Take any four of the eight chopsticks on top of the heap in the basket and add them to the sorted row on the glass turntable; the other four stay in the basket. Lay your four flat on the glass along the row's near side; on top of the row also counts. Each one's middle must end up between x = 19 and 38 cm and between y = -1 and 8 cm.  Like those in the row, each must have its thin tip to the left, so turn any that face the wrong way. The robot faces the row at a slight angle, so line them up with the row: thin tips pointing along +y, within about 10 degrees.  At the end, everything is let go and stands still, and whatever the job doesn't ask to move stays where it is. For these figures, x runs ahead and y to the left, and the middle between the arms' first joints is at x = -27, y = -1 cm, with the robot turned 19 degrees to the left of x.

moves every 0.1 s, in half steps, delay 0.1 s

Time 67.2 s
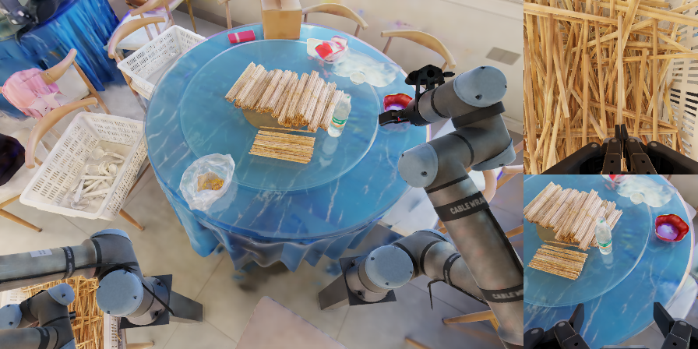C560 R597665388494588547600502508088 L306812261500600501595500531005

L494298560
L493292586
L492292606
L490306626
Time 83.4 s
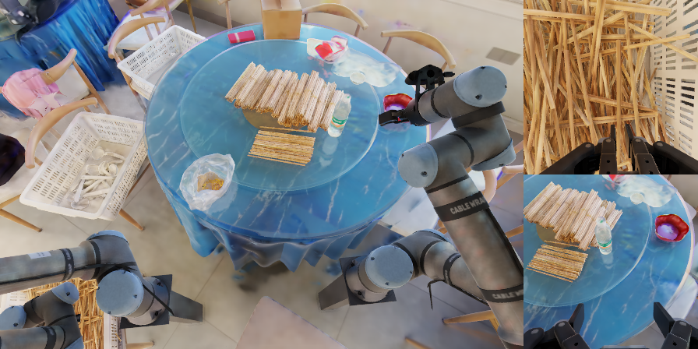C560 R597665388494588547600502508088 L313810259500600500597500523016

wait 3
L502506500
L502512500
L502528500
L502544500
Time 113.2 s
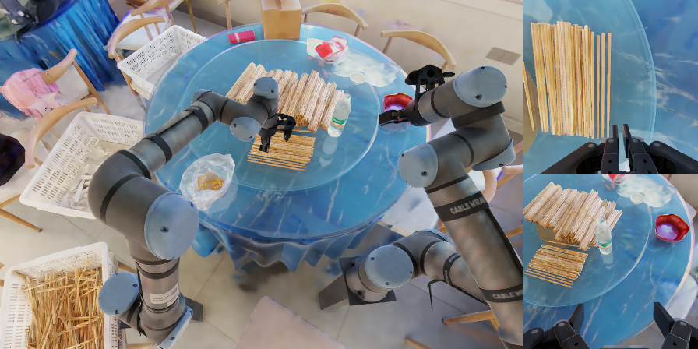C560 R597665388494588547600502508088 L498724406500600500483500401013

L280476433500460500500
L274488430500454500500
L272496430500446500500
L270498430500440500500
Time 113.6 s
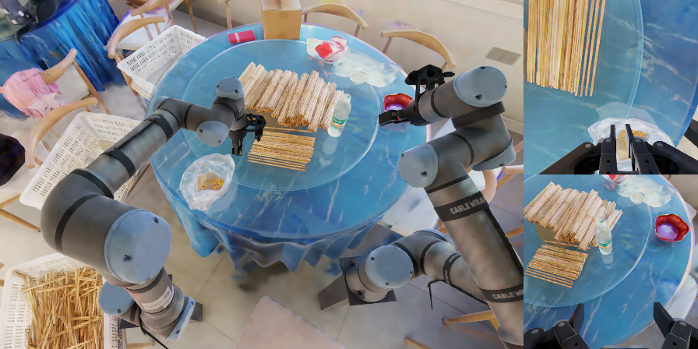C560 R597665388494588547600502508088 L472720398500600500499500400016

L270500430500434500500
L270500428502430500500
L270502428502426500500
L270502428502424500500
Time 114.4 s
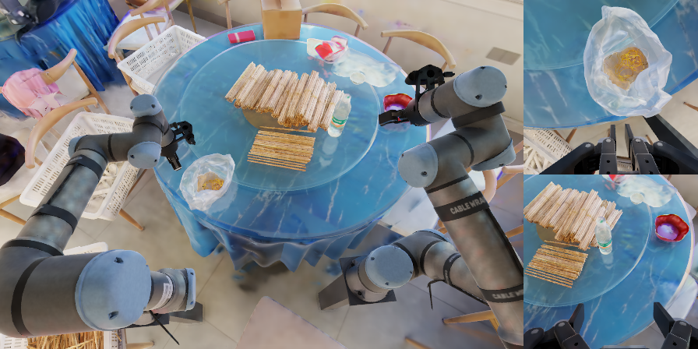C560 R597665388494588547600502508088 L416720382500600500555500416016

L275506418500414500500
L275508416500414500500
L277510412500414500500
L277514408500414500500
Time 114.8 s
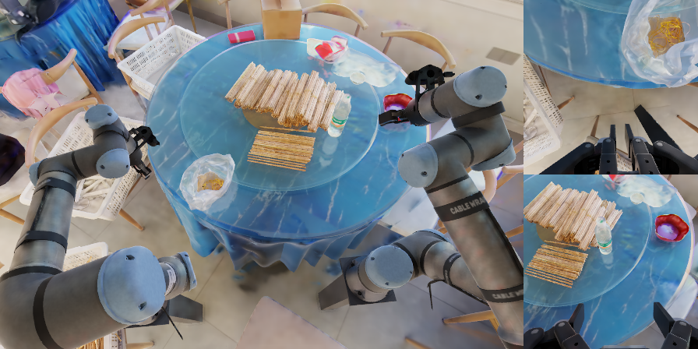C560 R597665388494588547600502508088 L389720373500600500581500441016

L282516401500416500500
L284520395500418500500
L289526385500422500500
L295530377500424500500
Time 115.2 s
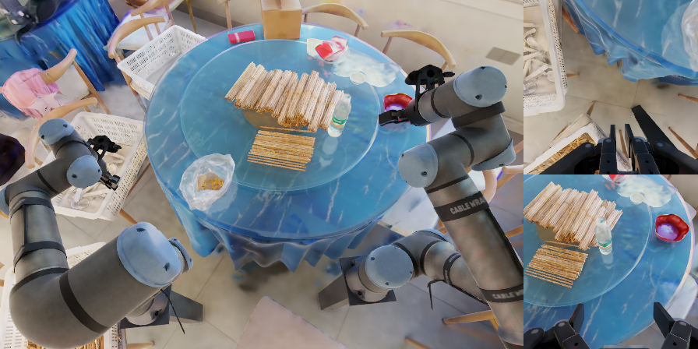C560 R597665388494588547600502508088 L362722362500600500596500472016

L306540364500430500500
L316548355500432500500
L333562340500438500500
L348572328500444500500
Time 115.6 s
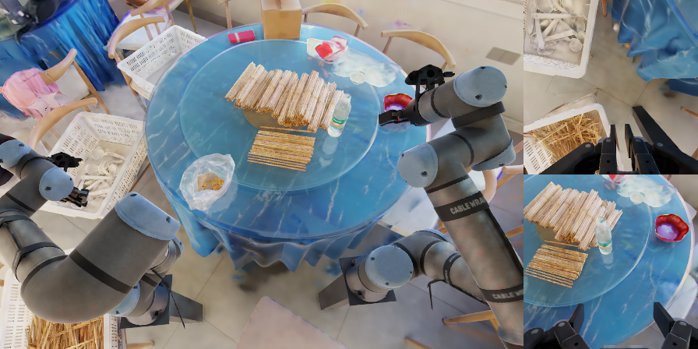C560 R597665388494588547600502508088 L338726347500600500600500503016

L371584316500450500500
L389592307500456500500
L414602300500464500500
L432608298500472500500
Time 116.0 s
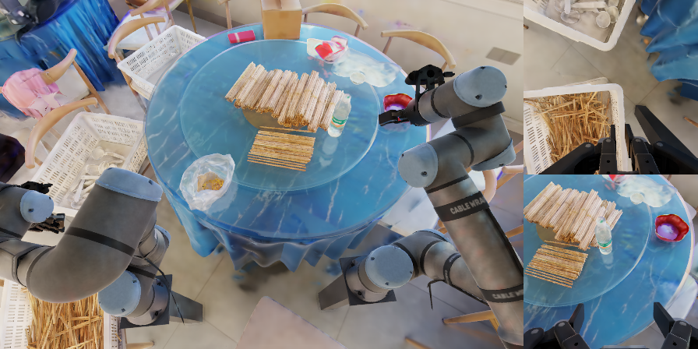C560 R597665388494588547600502508088 L321736325500600500597500524016

L450620299500480500500
L464628299500486500500
L484640309500492500500
L497652315
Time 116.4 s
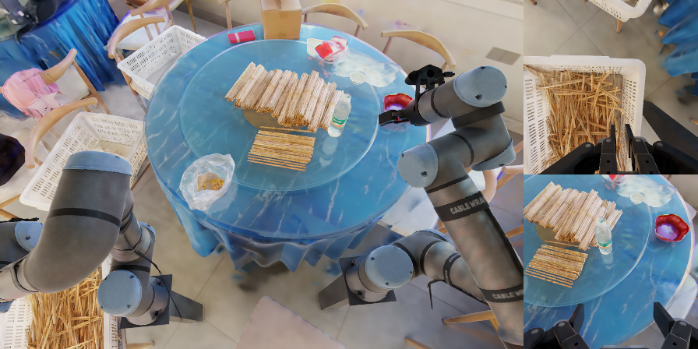C560 R597665388494588547600502508088 L313749301500600500594500533016

L516668335
L531682352
L535698382
L538708406
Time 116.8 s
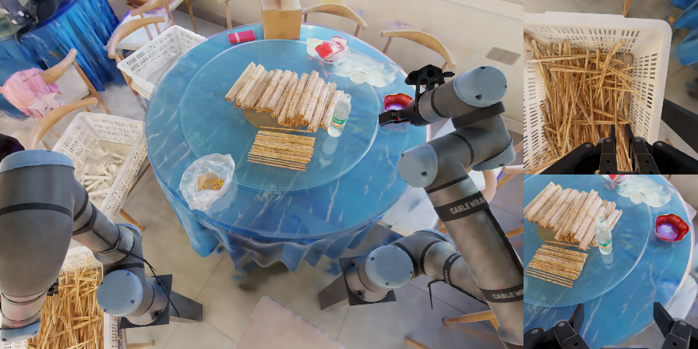C560 R597665388494588547600502508088 L313769280500600500594500535016

L532702434
L527692456
L520662473
L515634485
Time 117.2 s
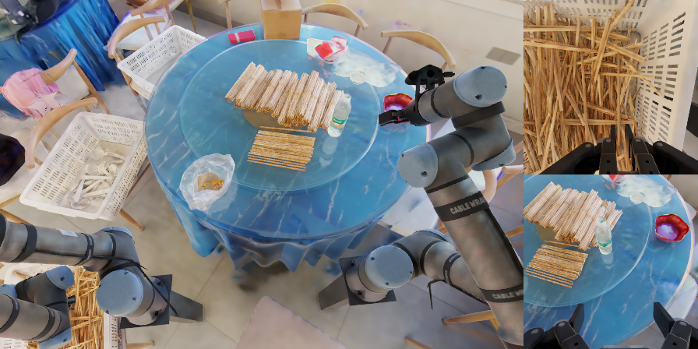C560 R597665388494588547600502508088 L316794271500600500594500535016

L510602493
L506576496
L502550498
L502530500
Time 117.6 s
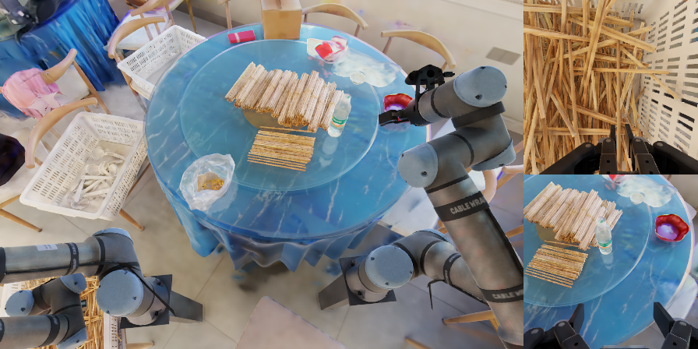C560 R597665388494588547600502508088 L318808269500600500594500535016

L500516500
L500508500
hold
hold
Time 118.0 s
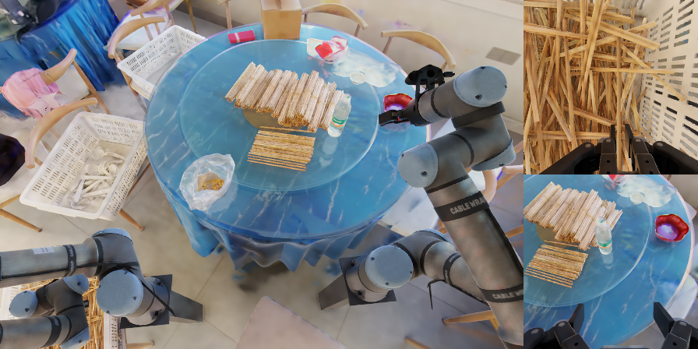C560 R597665388494588547600502508088 L318810270500600500594500535016

hold
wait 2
L500504500
L500510500
L500526500
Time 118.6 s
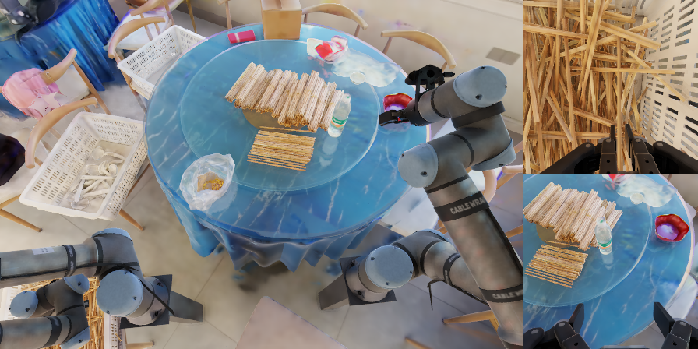C560 R597665388494588547600502508088 L318811269500600500594500535016

L500542500
L500548500
L500550500
L500542500
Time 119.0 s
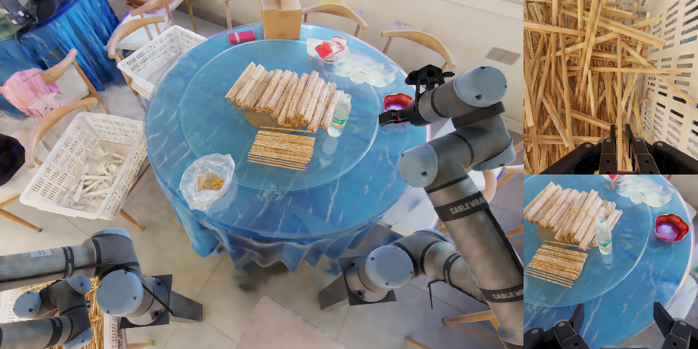C560 R597665388494588547600502508088 L318815269500600500594500535016

L500532500
L500524500
L500518500
L500512500
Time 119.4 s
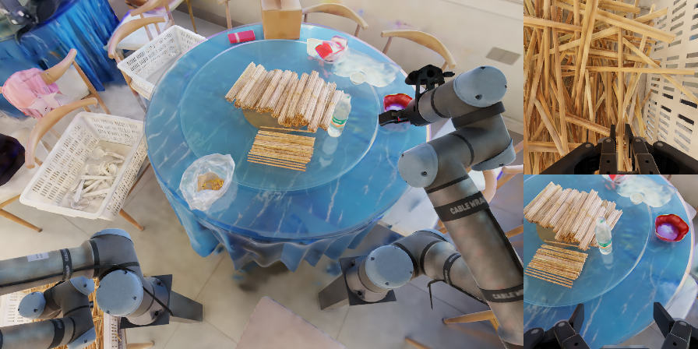C560 R597665388494588547600502508088 L318819269500600500594500535016

L500508500
L500504500500502500484
L500502500500502500484
L500500500500502500484
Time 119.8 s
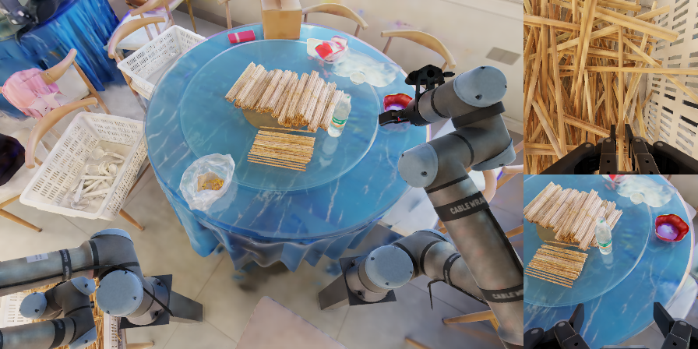C560 R597665388494588547600502508088 L318820269500600500594500535016

hold
L500500500500500500495
L500500500500500500495
L500490500500500500495
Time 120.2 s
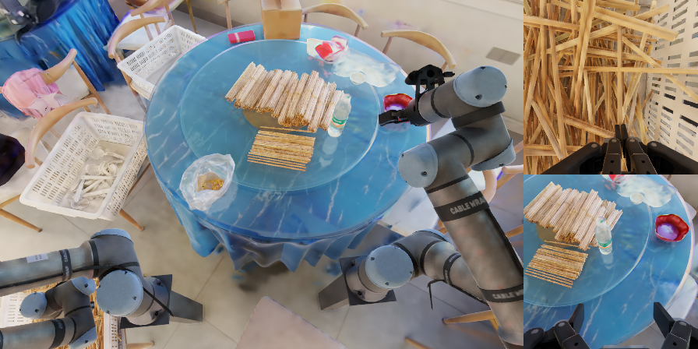C560 R597665388494588547600502508088 L318820269500600500594500534005

L500480500
L500454502
L500428502
L497388510
L493356516
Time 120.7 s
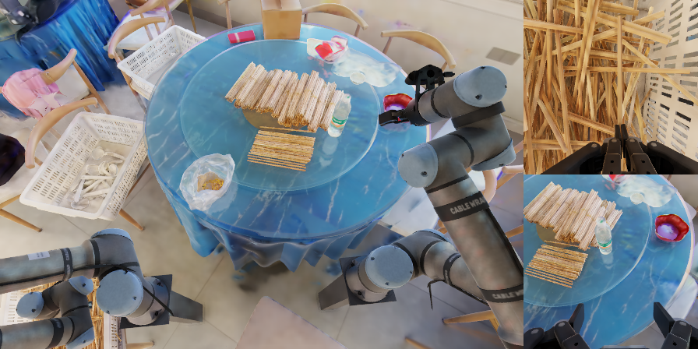C560 R597665388494588547600502508088 L317816269500600500594500534005

L486326531
L479304543
L470294562
L461290580
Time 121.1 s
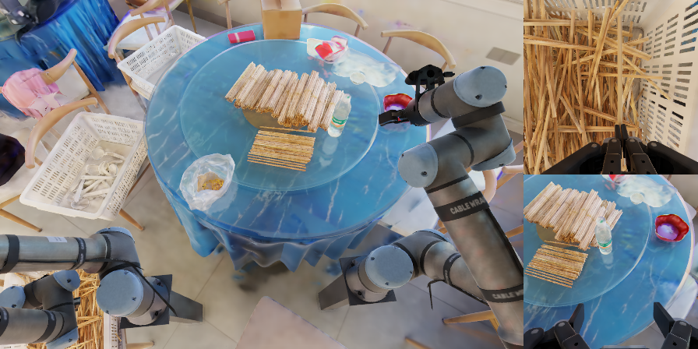C560 R597665388494588547600502508088 L315796272500600500594500534005

L450302595
L445314609
L445344607
L448370603
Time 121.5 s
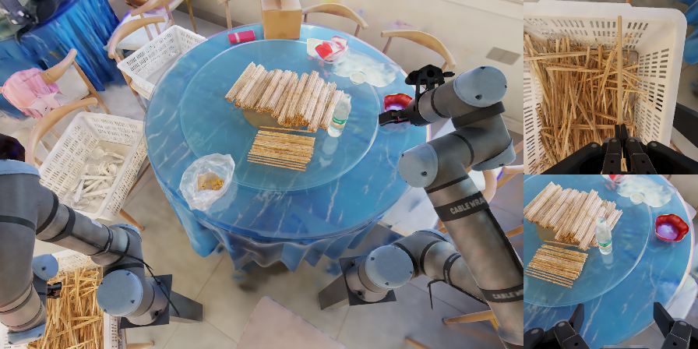C560 R597665388494588547600502508088 L309773282500600500594500534005

L459404584
L468432564
L479456543
L486474525
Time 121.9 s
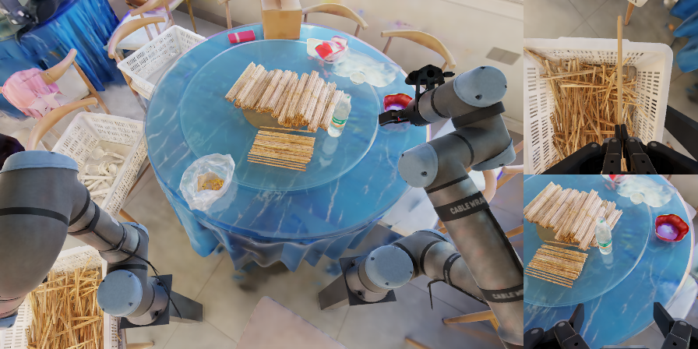C560 R597665388494588547600502508088 L304760293500600500594500534005

L493486514
L496492508
L498496504
hold
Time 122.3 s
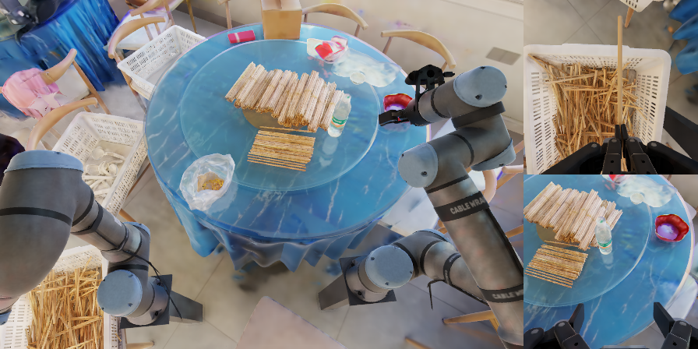C560 R597665388494588547600502508088 L303758295500600500594500534005

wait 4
L506494508
L509488517
L522472541
L530456562500498500495
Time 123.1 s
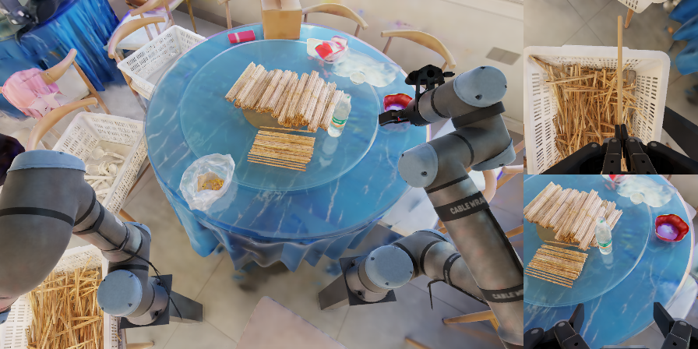C560 R597665388494588547600502508088 L303757296500600500594500534005

L550434597500494500495
L565414624500492500495
L583400649500488500495
L596390664500484500495
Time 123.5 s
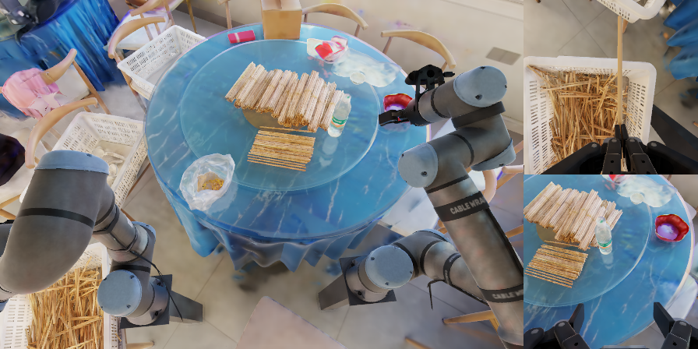C560 R597665388494588547600502508088 L308750307500600500593500536005

L612388673500480500495
L624390676500476500495
L638396675500472500495
L648404671500468500495
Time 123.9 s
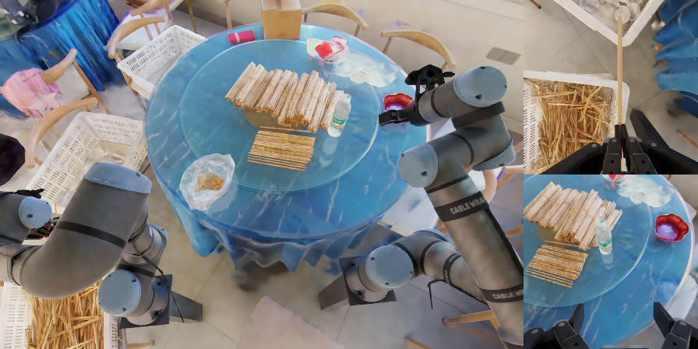C560 R597665388494588547600502508088 L320737327500600500590500543005

L664418662500464500495
L679430655500462500495
L696446640500460500495
L707456629500458500495
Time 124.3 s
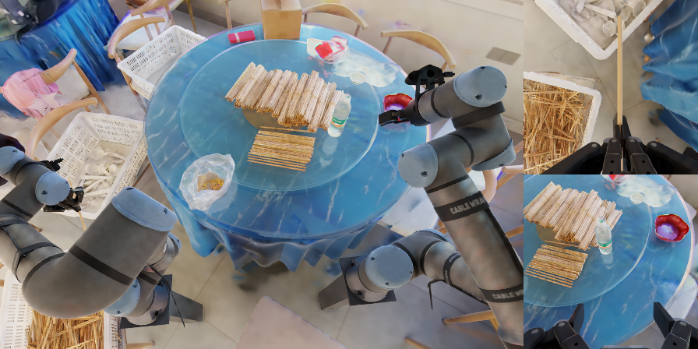C560 R597665388494588547600502508088 L339726348500600500583500556005

L717466615500456500495
L724474606500454500495
L729480596500454500495
L733484588500454500495
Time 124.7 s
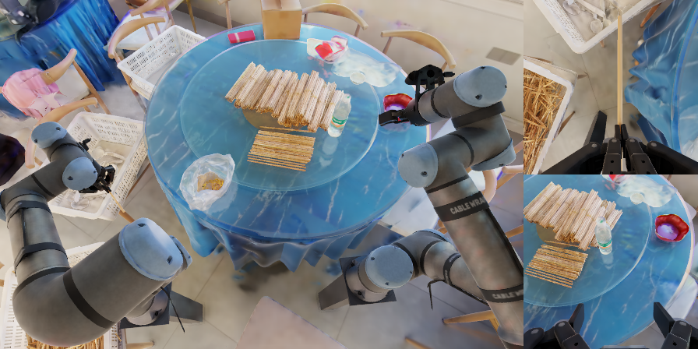C560 R597665388494588547600502508088 L365722363500600500572500570005

L736490580500454500495
L738492577500454500495
L740496571500456500495
L740498569500456500495
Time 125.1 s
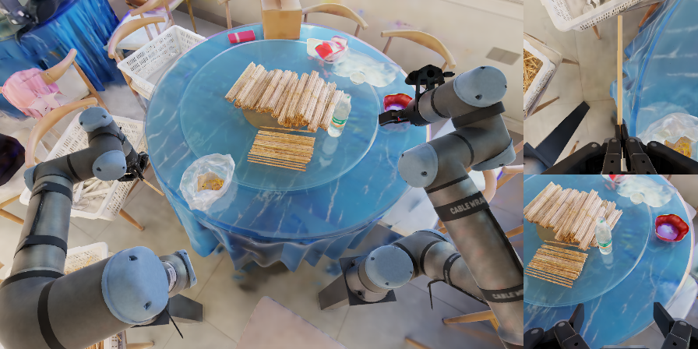C560 R597665388494588547600502508088 L393720373499600500557500582005

L743500565500458500495
L743502563500460500495
L743502561500462500495
L745502561500466500495
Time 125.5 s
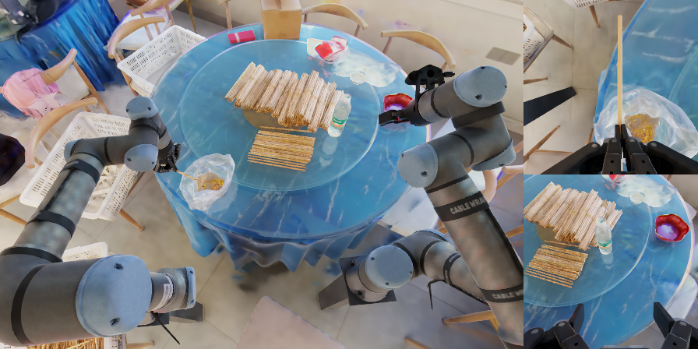C560 R597665388494588547600502508088 L421720381499600500541500591005

L745502561500468500495
L745502561500472500495
L745504561500476500495
L745504561500480500495
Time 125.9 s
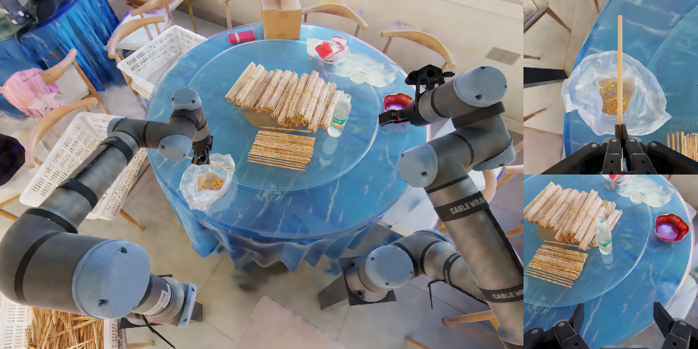C560 R597665388494588547600502508088 L450719389499600500529500596005

L745506559500486500495
L745506559500490500495
L743516559
L741526559
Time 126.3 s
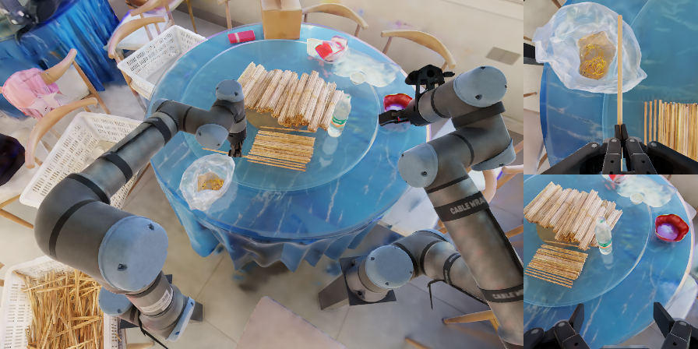C560 R597665388494588547600502508088 L479719397499600500522500598005

L709564551
L680600543
L630644530
L589676521
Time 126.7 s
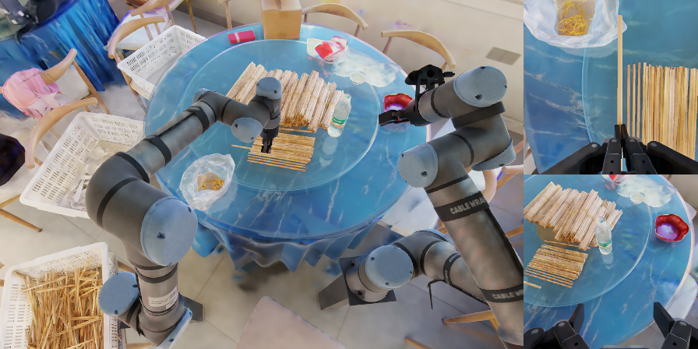C560 R597665388494588547600502508088 L505725403499600500521500598005

L553678511
L530670506
L516638501
L508608498
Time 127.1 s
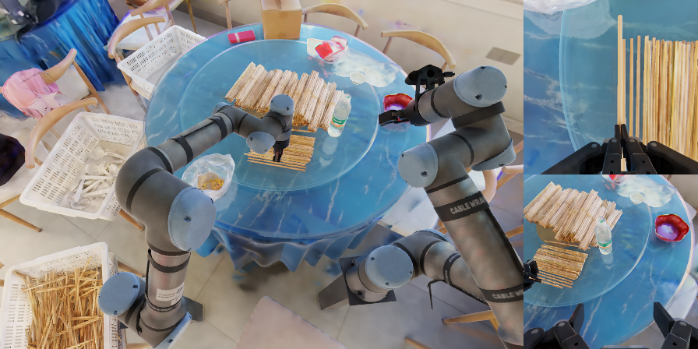C560 R597665388494588547600502508088 L514745406499600500521500598005

L504578498
L500556498
L500538498
L498524498
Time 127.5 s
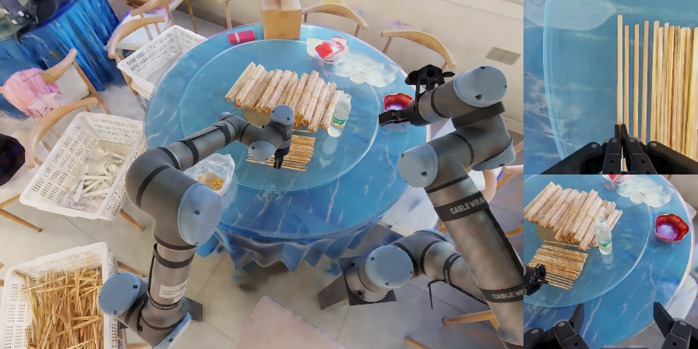C560 R597665388494588547600502508088 L514755406499600500521500598005

L498516498
L498510498
L498508498
L500508498
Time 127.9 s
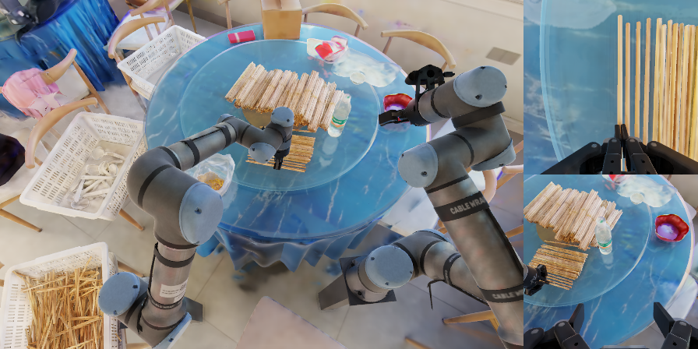C560 R597665388494588547600502508088 L514756406499600500521500598005

L500508498
L500506498
hold
hold
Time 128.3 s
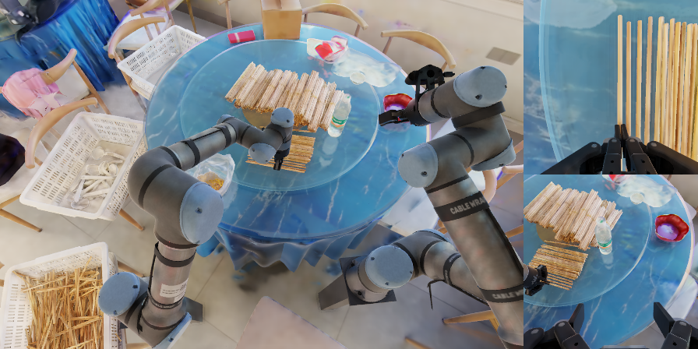C560 R597665388494588547600502508088 L514757406499600500521500598005

hold
hold
hold
L500498502500500500514
L500498502500500500506
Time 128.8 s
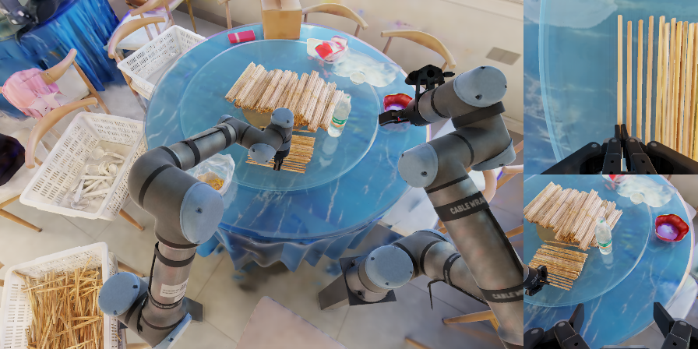C560 R597665388494588547600502508088 L514758405499600500521500598005

L500498502500500500506
L500496502500500500506
L500488502
L500482500
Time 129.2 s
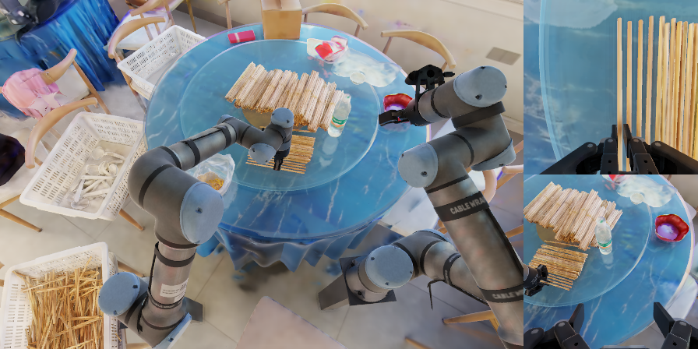C560 R597665388494588547600502508088 L514757405499600500521500598011

L500460500
L500438498
L498406494500500498505
L497380490500500498505
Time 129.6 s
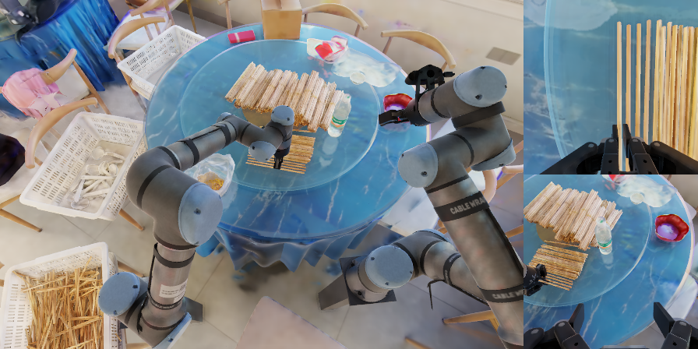C560 R597665388494588547600502508088 L514754405499600500521501598010

L495358480500500498540
L492344471500500500540
L490352465502500500540
L490366461502500500540
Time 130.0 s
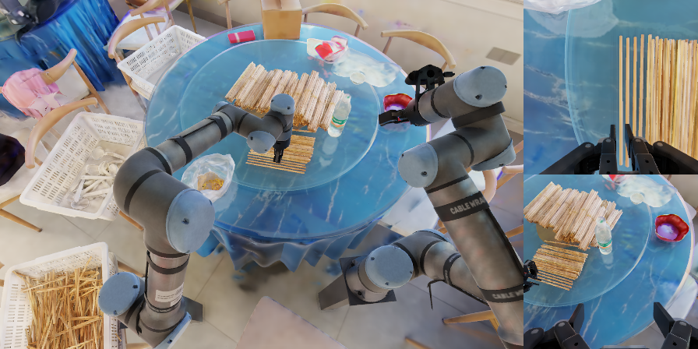C560 R597665388494588547600502508088 L514738403500600499521501598022

L492396467502500500540
L494422474502500500540
L495450482500500500533
L499468488500500500532
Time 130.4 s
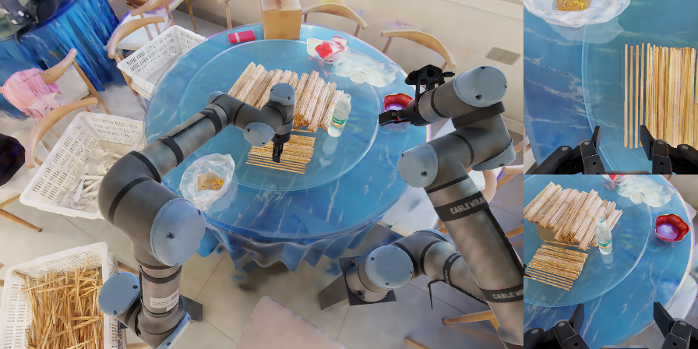C560 R597665388494588547600502508088 L513725399499600500521500598061

L498482494500500500521
L500490496500500500507
L500494498
L500494500
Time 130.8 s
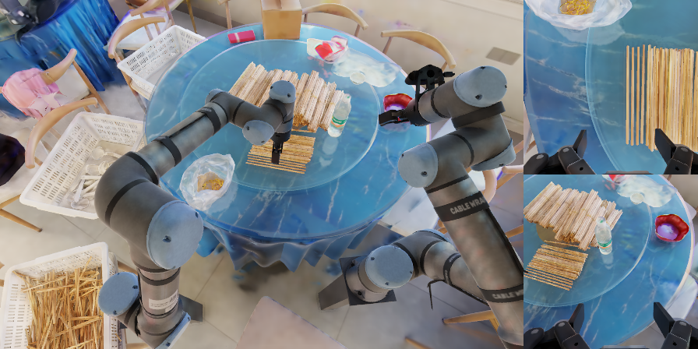C560 R597665388494588547600502508088 L512723398499600499521501598087

L500496500
hold
hold
hold
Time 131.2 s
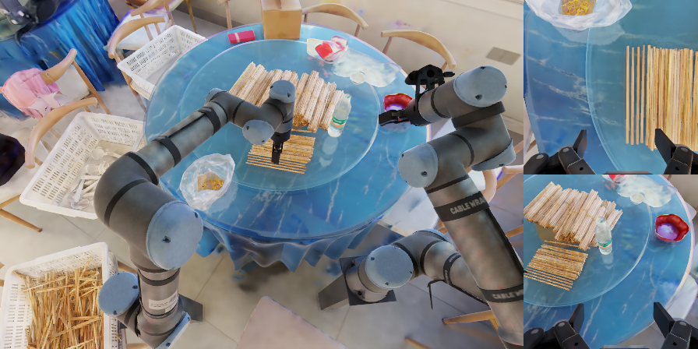C560 R597665388494588547600502508088 L512722398499600500521501598087

hold
hold
hold
hold
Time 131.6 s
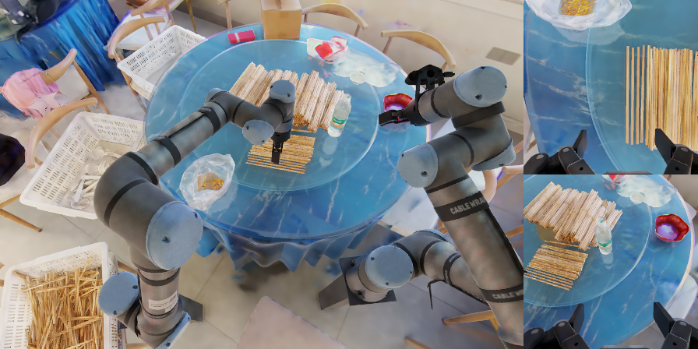C560 R597665388494588547600502508088 L512722398499600500521500598087

hold
hold
hold
hold
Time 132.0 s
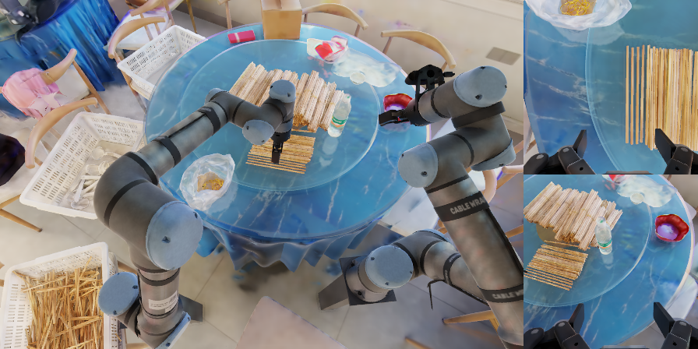C560 R597665388494588547600502508088 L513722398499600500521500598087

hold
hold
hold
hold
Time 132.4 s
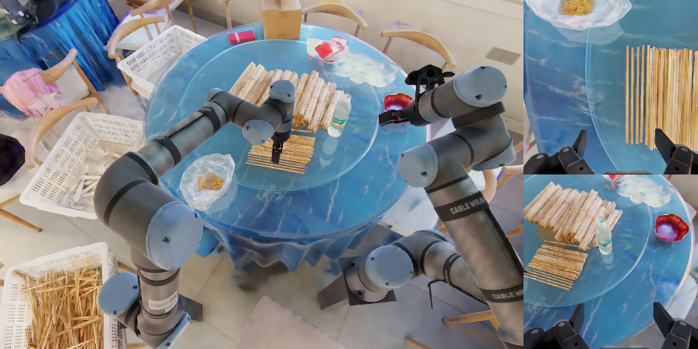C560 R597665388494588547600502508088 L513722398499600500521500598087

done
